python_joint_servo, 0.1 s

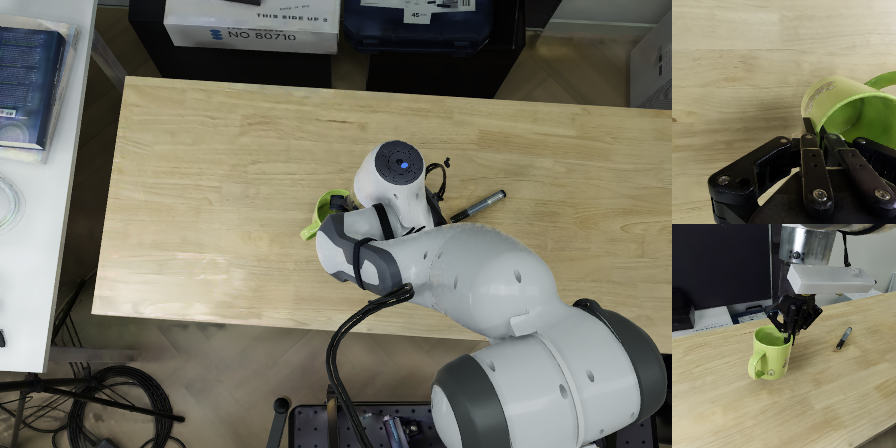R joints 3 29 13 -128 2 158 19, 518 179 119, -1 13 -99, 11 99 13, 6. Camera 261 226 1340, 19 0 -98, -2 -100 0
arm.servo_j([0.051, 0.507, 0.234, -2.237, 0.031, 2.765, 0.330])
arm.gripper.move(0.006)

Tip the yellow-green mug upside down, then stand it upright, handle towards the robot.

arm.servo_j([-0.313, 0.412, 0.527, -2.295, 0.348, 2.661, -0.093])
arm.gripper.move(0.000)
